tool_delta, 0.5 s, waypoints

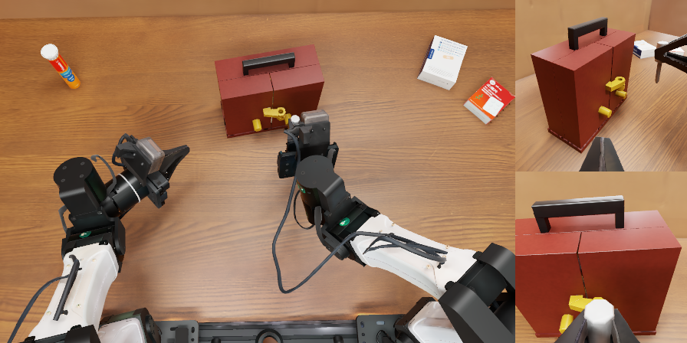R 68 734 341, -21 27 94, 98 6 20, 15. L -137 721 282, 72 20 67, 68 -2 -73, 0. Camera 919, 0 95 32, 100 0 0

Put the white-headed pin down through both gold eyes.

R514492531497511493485 L500501500500499500500
